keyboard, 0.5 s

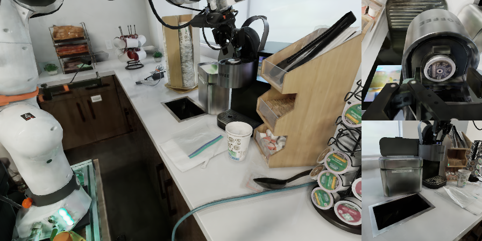R 185 158 772, 28 94 17, -51 -1 86, 65. Camera 482, -4 49 87, 100 8 0

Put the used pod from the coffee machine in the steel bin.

> d6 f11 w4 x1
